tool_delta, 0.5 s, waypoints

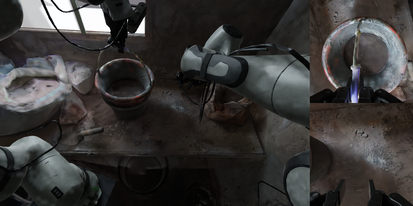R 175 589 523, -19 96 21, 98 20 0, 41. L -115 414 557, 2 100 7, -30 8 -95, 13. Camera 847, 4 82 57, 100 -5 0

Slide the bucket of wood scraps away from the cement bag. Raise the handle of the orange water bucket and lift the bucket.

R500500500500500500501 L499496503503499499487
